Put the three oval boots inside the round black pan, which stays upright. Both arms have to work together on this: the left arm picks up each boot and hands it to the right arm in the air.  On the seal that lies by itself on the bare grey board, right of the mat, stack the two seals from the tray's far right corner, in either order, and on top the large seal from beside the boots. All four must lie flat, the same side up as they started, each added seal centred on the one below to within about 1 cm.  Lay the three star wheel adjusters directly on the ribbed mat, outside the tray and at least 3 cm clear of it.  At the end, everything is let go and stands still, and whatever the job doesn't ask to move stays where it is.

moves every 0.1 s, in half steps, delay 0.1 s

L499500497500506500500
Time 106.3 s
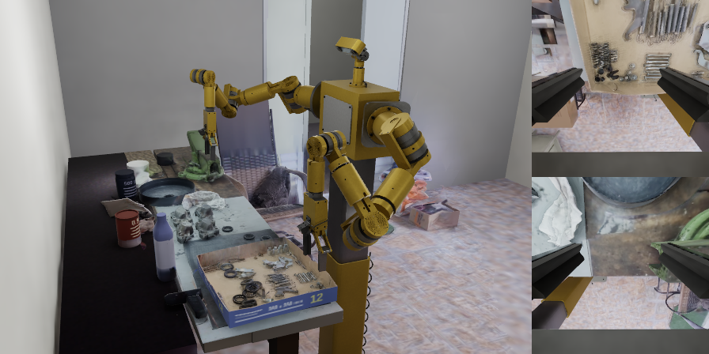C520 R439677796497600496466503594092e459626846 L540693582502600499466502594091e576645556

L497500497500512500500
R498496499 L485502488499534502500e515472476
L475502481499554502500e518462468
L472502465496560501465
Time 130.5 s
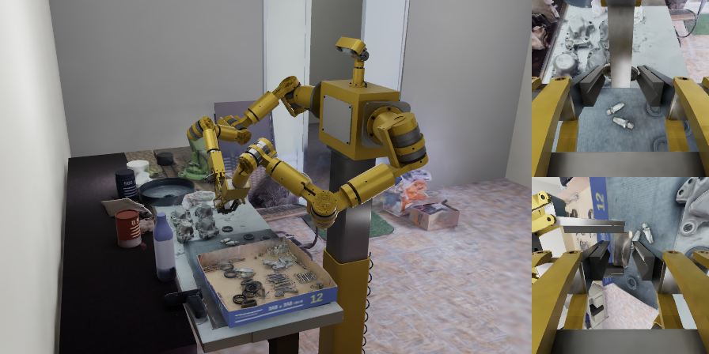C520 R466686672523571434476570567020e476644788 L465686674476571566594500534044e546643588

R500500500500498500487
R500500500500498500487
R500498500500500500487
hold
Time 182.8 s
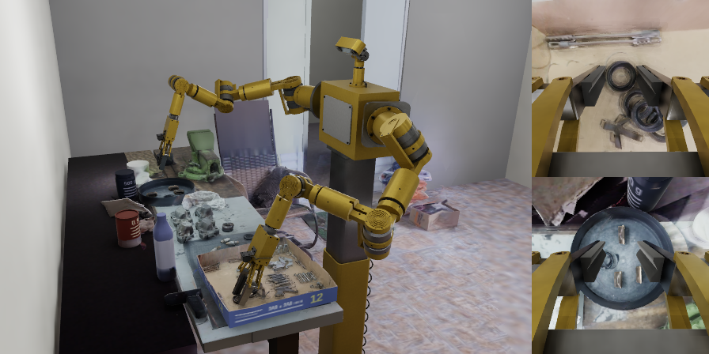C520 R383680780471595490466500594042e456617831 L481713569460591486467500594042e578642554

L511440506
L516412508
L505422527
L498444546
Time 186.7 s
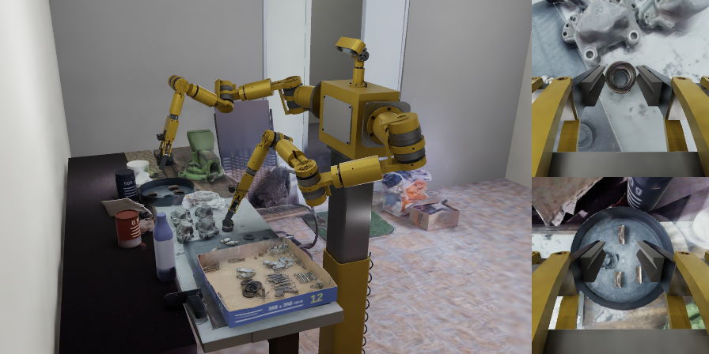C520 R383680780471595490466499594042e456617831 L464707694458591504510500600042e537633632

L500502500500500500515
L500500500500500500511e496488494
Le496488494
L495496496
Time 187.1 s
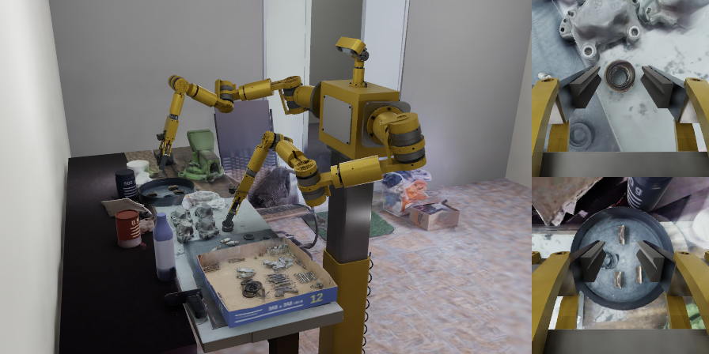C520 R383680780471595490466499594042e456617831 L464708693458591504510500600055e536632631

hold
hold
hold
L504488499
L506474500
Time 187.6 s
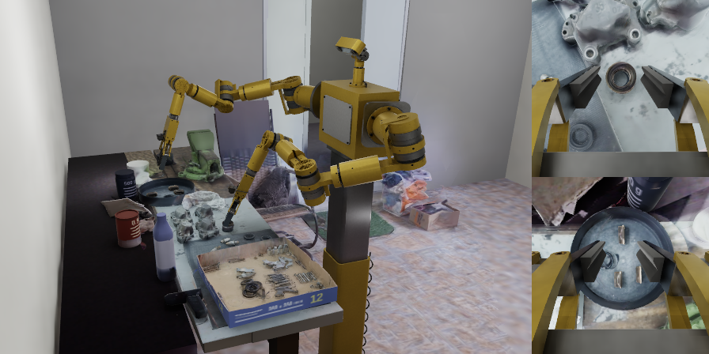C520 R383680780471595490466499594042e456617831 L464707694458591504510500600055e536630631

L513438500
L520406499
L513418500499500502515
L506442500499500502515e488454492
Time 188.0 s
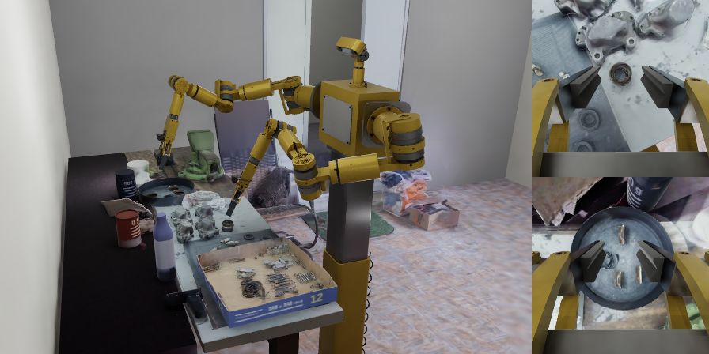C520 R383680780471595490466499594042e456617831 L467692693458590504509500600059e534625630

L504472501502500501511e491468490
L496488499
hold
hold
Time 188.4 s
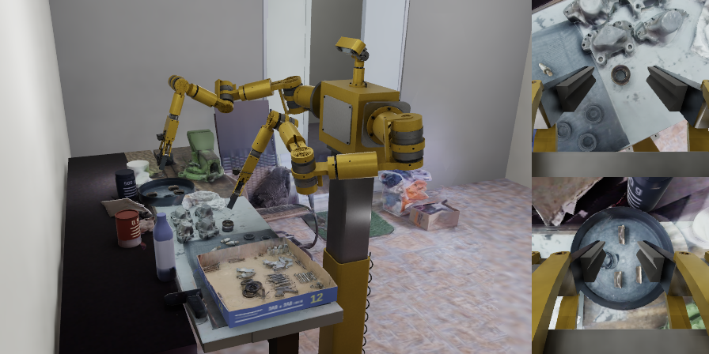C520 R383680780471595490466499594042e456617831 L468689693458591504509500600068e533620629

hold
hold
hold
hold
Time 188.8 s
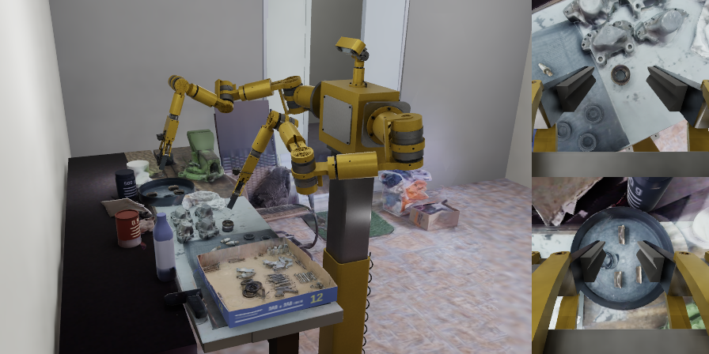C520 R383680780471595490466499594042e456617831 L468689693458591504509500600068e533620629

hold
hold
hold
hold
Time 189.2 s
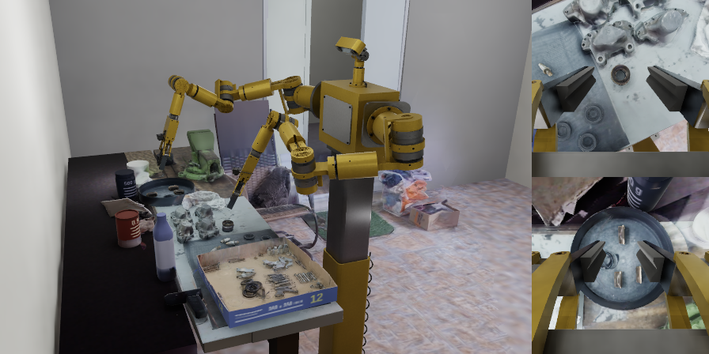C520 R383680780471595490466499594042e456617831 L468689693458591504509500600068e533620629

hold
hold
hold
hold
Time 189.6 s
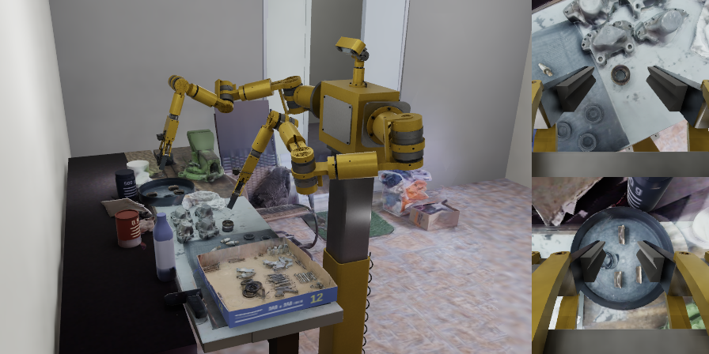C520 R383680780471595490466499594042e456617831 L468689693458591504509500600068e533620629

done
